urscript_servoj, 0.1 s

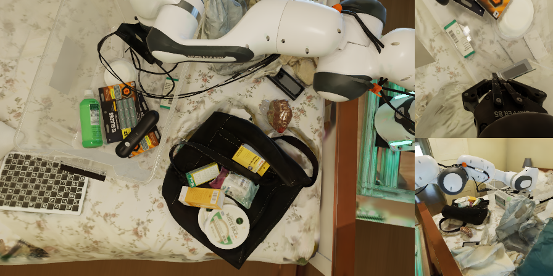R joints -5 77 -11 -36 11 112 111, 793 -139 88, 1 -2 -100, 84 -54 2, 0. Camera 582 269 1038, 2 -13 -99, -99 -16 0
servoj([-0.0933, 1.3464, -0.2001, -0.6341, 0.1891, 1.9489, 1.9412])
rq_move(255)

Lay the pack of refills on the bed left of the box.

servoj([-0.0860, 1.3115, -0.2430, -0.6780, 0.1514, 1.9261, 1.9398])
